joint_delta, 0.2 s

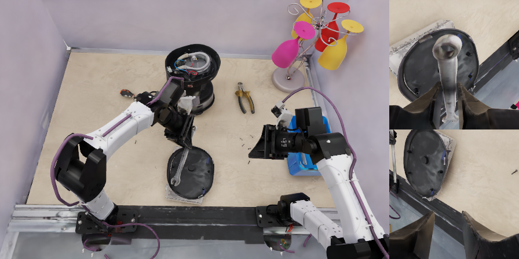R joints 7 52 53 -61 -34 13, 164 -181 193, 34 60 -72, 18 -80 -58, 36. L joints -35 95 75 -49 29 -16, 226 31 136, -2 -57 -82, -42 -74 53, 17. Camera -146 61 956, 46 -6 -88, -4 -100 5

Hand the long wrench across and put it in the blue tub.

R673479450684567753501 L433479495667468186483
